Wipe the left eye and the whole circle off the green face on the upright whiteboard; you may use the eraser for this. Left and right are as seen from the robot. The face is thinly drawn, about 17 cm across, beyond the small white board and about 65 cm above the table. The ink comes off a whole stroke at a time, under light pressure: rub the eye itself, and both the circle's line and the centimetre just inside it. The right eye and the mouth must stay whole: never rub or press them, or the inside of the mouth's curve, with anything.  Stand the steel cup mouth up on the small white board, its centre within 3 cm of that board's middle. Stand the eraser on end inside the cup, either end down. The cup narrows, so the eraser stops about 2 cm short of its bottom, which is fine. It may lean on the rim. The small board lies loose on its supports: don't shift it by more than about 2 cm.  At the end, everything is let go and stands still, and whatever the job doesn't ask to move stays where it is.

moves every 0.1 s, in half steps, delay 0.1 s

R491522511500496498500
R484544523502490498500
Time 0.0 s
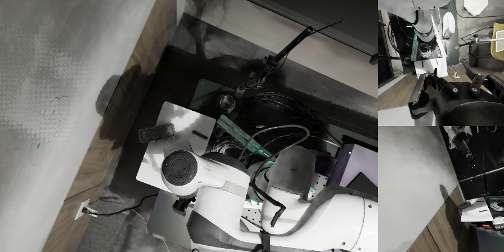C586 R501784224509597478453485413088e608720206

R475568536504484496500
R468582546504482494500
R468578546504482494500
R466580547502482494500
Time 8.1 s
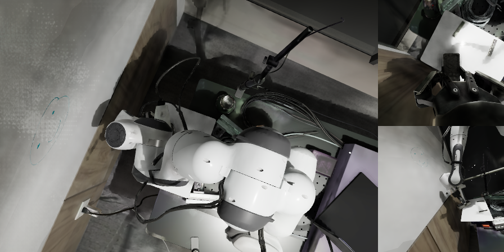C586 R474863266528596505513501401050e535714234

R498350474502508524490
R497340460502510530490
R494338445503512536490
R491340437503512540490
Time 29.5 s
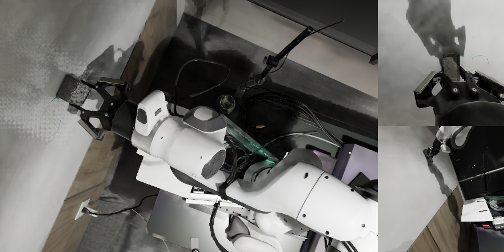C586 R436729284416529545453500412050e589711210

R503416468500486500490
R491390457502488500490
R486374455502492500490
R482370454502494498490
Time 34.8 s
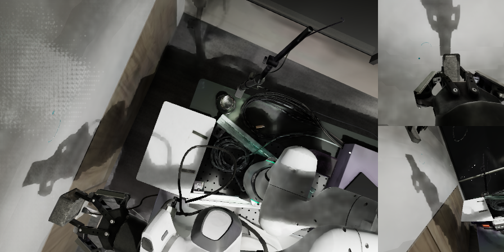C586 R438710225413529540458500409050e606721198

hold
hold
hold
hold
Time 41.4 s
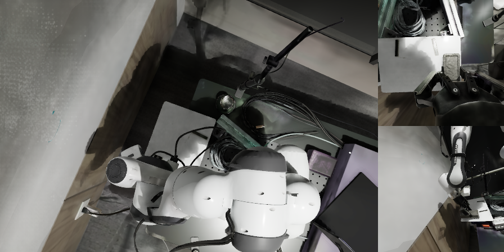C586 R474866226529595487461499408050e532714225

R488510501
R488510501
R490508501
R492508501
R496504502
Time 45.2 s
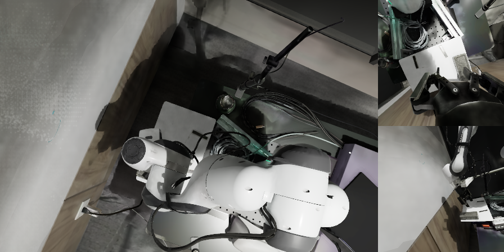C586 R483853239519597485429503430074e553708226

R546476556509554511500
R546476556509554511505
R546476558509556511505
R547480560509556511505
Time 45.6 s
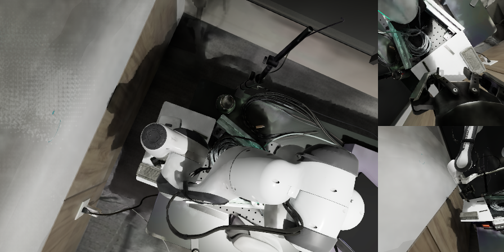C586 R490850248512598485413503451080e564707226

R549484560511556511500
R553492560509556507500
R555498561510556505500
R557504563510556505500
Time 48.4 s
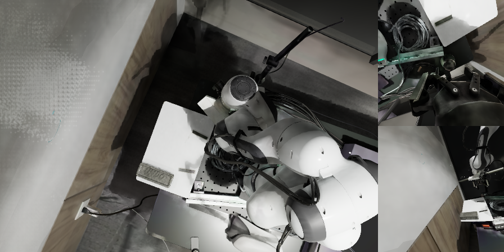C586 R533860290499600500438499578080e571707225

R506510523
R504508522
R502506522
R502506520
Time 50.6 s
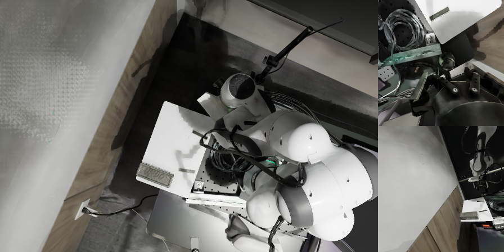C586 R533865293500600502439499579080e565707233

R497554492
R496544494
R494538496
R494534498
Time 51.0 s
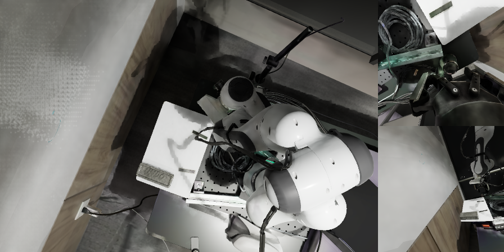C586 R534870291500600501440499580080e561709239

R494532502
R496532502
R498534504
R498532504
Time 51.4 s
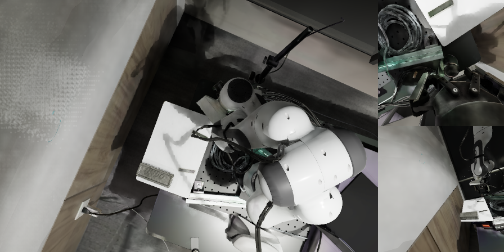C586 R533873291500600501440499580080e558710243

R500528504
R500522504
R502516504498496500460
R502512504498496500460
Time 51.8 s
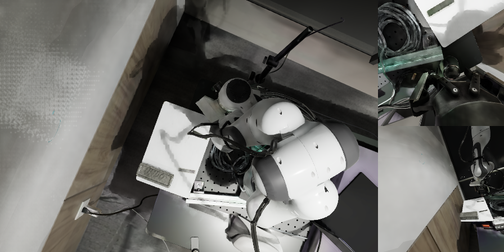C586 R533875291500600501440499580077e555711245

R504512504498498500460
R506512504498498500460
R504510504498498500460
R504510502500498498460
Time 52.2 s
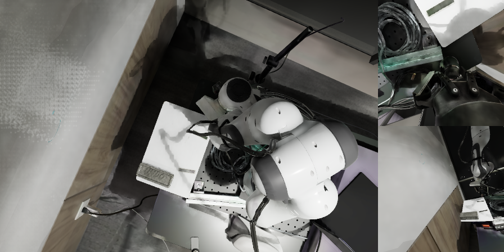C586 R532875291499600501440499580057e555711245

R504510502500498498460
R504510500
R504510500
R504510500
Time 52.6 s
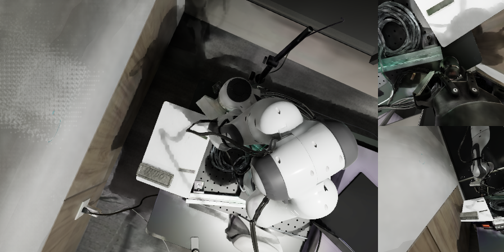C586 R533875292499600501439499579057e555711245

R504510500
R504510500
R504510500
R504510500
R504510500
R504510500
R504510500
R504510500
R504510500
R504510500
R504510500
R504510500
R504510500
R504510500
R502496502498500498490
R500480502
R485474509498512498490
R469468512498524498490
R447470516500536500490
R436472519500540500490
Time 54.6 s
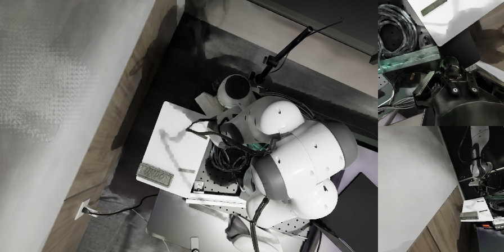C586 R530873294500600501446499584057e555711245

R449478512498532500490
R453486508498530500490
R457492507496530500490
R459496505496528500490
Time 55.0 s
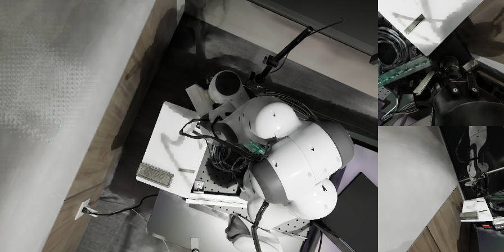C586 R524872298499600502459498591057e553711245

R468496501496522500490
R474502498496516498490
R480506496496512498490
R482510495496510498490
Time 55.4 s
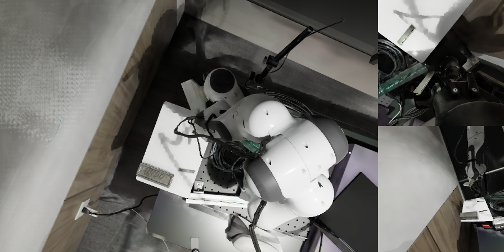C586 R521873299500600502466498594057e550712247

R484508495496508500490
R486508495498508500490
R486510495
R490510497
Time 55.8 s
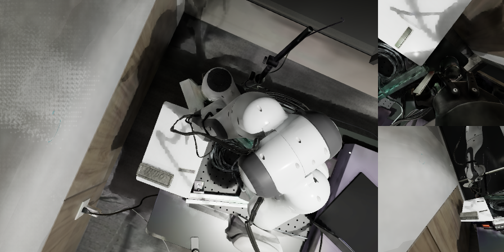C586 R520875299500600500468500595057e548713248

R490508495
R493508493
R493508493
R493508493
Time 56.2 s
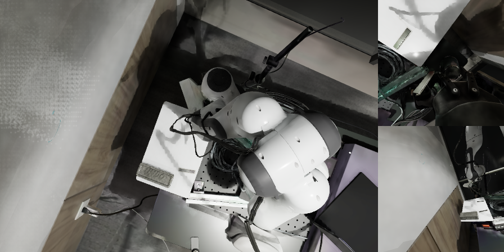C586 R519875299500600501469499595057e548713248

R493508493
R493508493
R493508493
R493508493
R493508493
R493508493
R493508493
R493508493
R493508493
R496502496498502500522
R500498500498502500522
R500474500498502500522
R498450500498502500515
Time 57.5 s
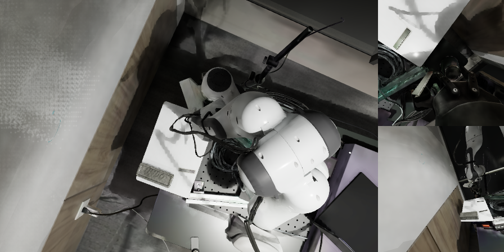C586 R519875299500600501469499595073e549713248

R494418496498508498506
R489392489498516496500
R479378480501528492500
R472378474501538488500
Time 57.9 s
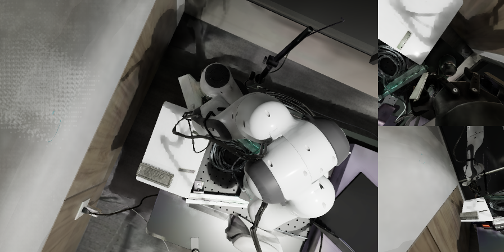C586 R518866300502600500474501597079e554710242

R468384469501546486505
R466390469501550484505
R466396469501552482506
R468400473503552482500
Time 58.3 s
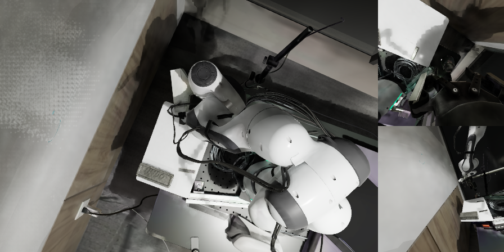C586 R512851297510600498500502600086e561707231

R474410476503546482500
R479420480503542484500
R491442483503528488500
R499460488503518492500
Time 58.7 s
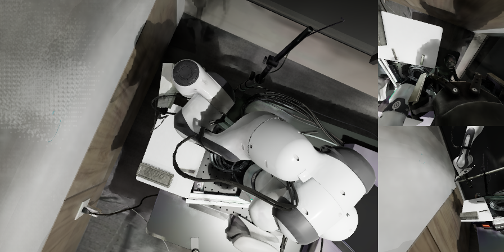C586 R508842296515599497517501599086e563707227

R507474489500510494500
R509480489500506496500
R507480489500506496500
R507480489
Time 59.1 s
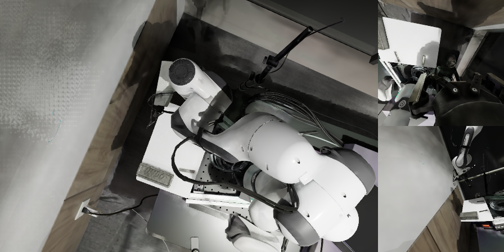C586 R508842295516599496520501598086e564707227

R505482490
R502486494
R504492496
R504498498
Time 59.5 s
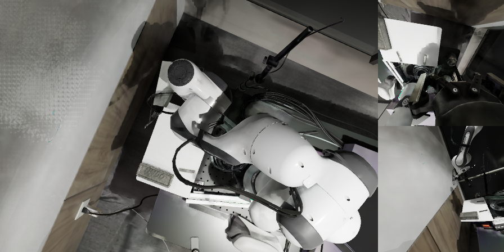C586 R508839294517598496522500598086e565706225

R504502500
R504506500
R504506498
R502506498
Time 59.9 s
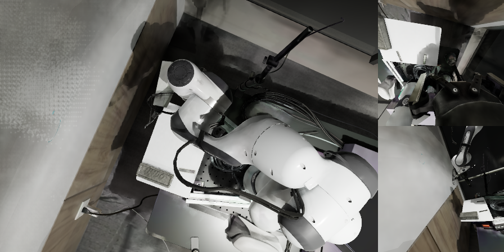C586 R508839294517598496522500598086e565706225

R500504498
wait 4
R500504502498502500500e496500504
R506510502494506498500e489502515
R514520503485516493500e473504534
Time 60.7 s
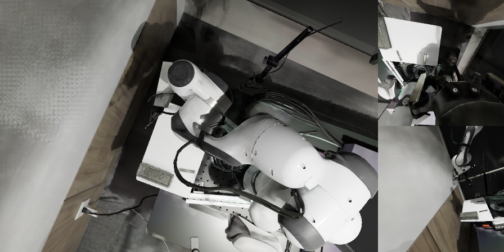C586 R509839294517598496522500597086e565706226

R524530502475528488500e455506557
R528540502463540483500e433514581
R528546504454548478500e414522603
R528552506448556474500e394536624
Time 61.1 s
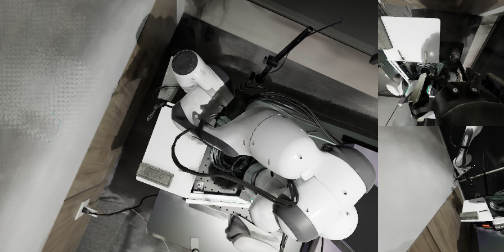C586 R515843293522596480538511592086e560708232

R529556510442562469500e379552639
R527558514439566465500e370570648
R523556518437568463500e362592652
R514554525437568461500e358612649
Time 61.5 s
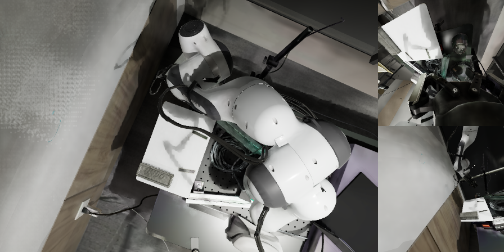C586 R523849291523581447568526569086e548714248

R507552533439566461500e358632643
R501550540443564461500e363652634
R494550548447558464500e372668622
R488548553451552464500e383682609
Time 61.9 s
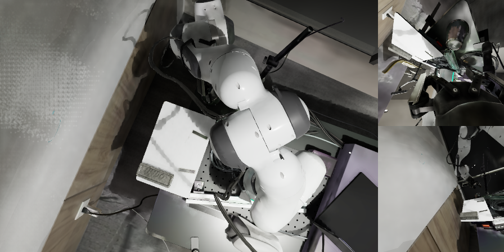C586 R527854293512558420591526533086e532729265

R481548557455546466500e396692596
R477548556458538469500e409696581
R476548552462530473500e425698566
R474548546466520475500e440692553
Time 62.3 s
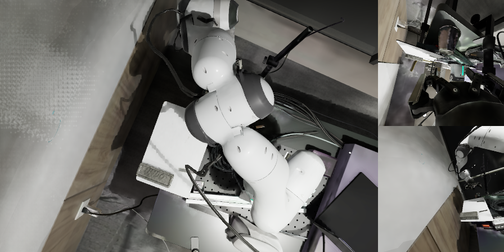C586 R526858300497538407599513503086e519753277

R473548538468514479500e453684540
R474546528471508482500e465672531
R476544520473504486500e478654522
R481540513477500488500e487634517
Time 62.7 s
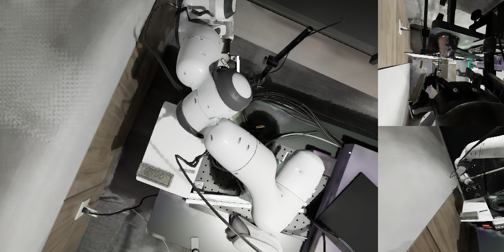C586 R523862303494527404600504495086e513771281

R483534507481500492500e495610514
R488528505484500495500e501582510
R490522505490500499500e505556510
R492516505494500502500
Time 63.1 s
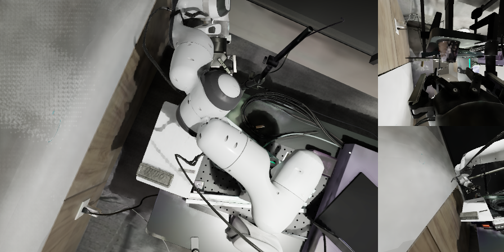C586 R522865304497521402600498497086e511782281

R492512503496502504500
R492510503496502504500
R492510501496504506500
R494512500496502504500
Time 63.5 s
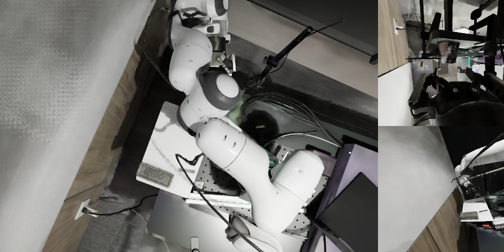C586 R521865304497521402600499497086e511784282

R498510500
R502506502
hold
hold
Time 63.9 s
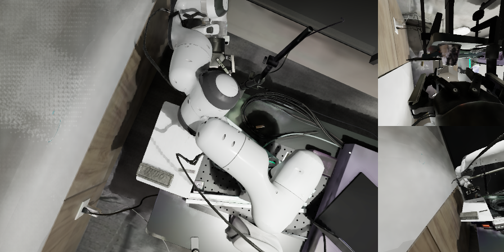C586 R521867304496519402600499496086e512786282

R498496502
R496498500
R496498498
R496498496
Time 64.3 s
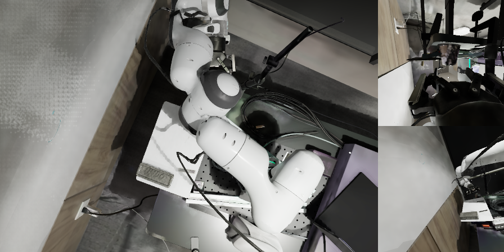C586 R521866305496519402600499496086e512787283

R498498496
R498498496
R498498498
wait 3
R499516484
R500532470
R501546462
R501550460e468534471
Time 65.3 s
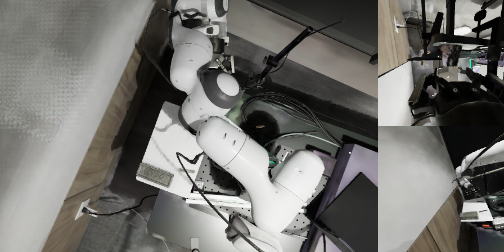C586 R520868302496518402600500496086e511787282

R503548466e468538469
R508542475
R512538481
R513534485
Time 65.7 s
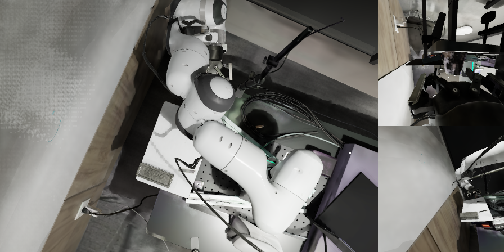C586 R519873297495517402600501495086e509789279

R513532487504498496500
R515530489506500496500
R513532487506498496500
R513532487506498496500e482528478
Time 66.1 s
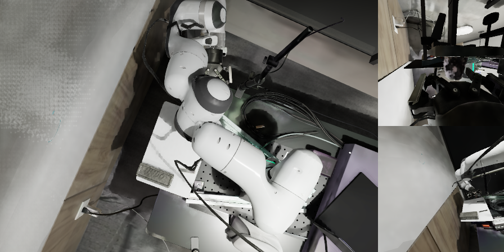C586 R519875296494517402600501494086e507791278

R513528489504498496500e483528481
R513524493504498496500
R514520497504496496500
R514516499504498496500
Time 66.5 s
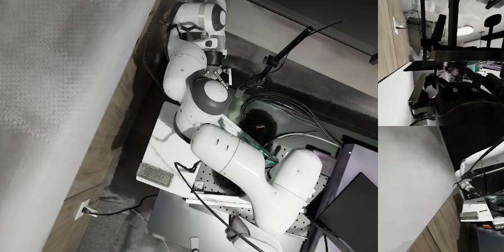C586 R519876294494517402600501494086e507792277

R514514501504498496500
R514512501504498496460
R512512499504498498460
R508510497502498498460
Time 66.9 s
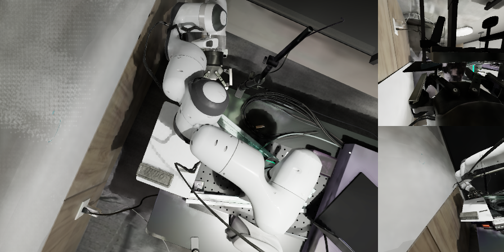C586 R520877295495518402600500495073e506793277

R504506496502498498460
R502504498500498500460
R500504500500500500460
R500504500500500500460
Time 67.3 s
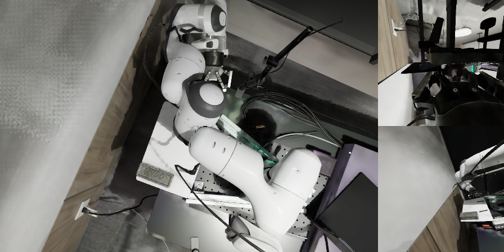C586 R521878294496519402600500496065e505794276

R500504500
R500504500
R500504500
R500504500
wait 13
R500468500
R498432500
R494398496
R487364489
R477340484
